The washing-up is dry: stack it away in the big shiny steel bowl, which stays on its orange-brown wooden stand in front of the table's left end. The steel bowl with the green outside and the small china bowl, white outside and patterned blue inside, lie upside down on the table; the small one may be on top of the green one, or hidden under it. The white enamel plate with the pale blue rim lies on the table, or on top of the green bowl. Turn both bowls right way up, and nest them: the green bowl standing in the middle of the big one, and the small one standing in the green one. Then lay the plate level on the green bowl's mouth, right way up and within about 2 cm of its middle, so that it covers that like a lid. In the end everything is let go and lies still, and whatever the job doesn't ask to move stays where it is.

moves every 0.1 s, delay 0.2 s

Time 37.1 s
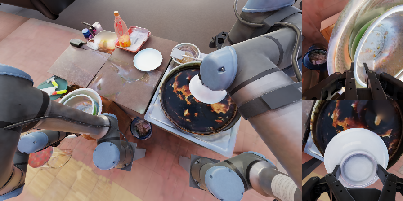C566 R560616323500600500600500507079 L366673289489589544439459568021

L500495497
hold
hold
hold
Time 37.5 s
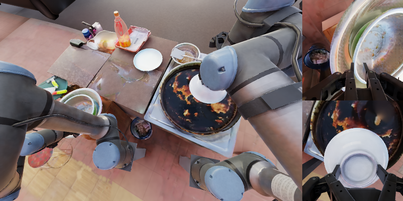C566 R560616323500600500600500507079 L366670288489589544439459568021

L500494499500500500519
L500488499500500500519
L499484499500500501518
L499484500500500501506
L499483500
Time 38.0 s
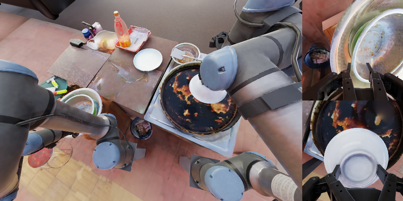C566 R560616323500600500600500507079 L366667288489589544439459568041

L499483500
L500485500
L500492500
L500497500
